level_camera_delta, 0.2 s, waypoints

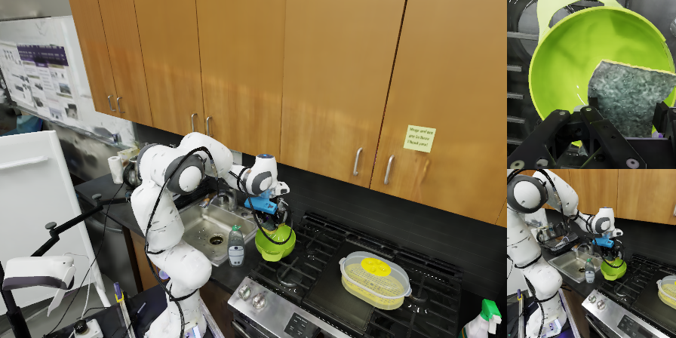R 77 769 1045, 9 100 2, -84 7 54, 52. Camera 1145, 0 42 91, 100 0 0

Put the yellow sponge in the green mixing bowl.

R506497484496504498460
